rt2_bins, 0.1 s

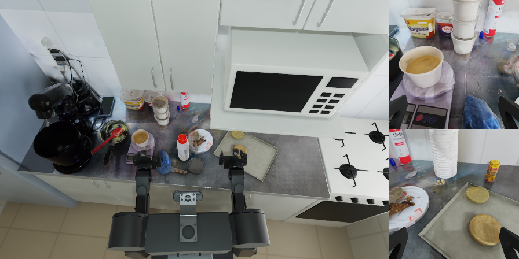R 443 -231 156, 94 0 -34, 0 -100 0, 99. L 449 222 157, 94 -1 -34, -2 -100 -1, 99. Camera -117 -19 1274, 54 -1 -84, -3 -100 0

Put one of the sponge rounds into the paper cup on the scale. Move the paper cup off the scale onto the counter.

0 138 124 123 129 141 125 34 130 135 119 128 133 132 2
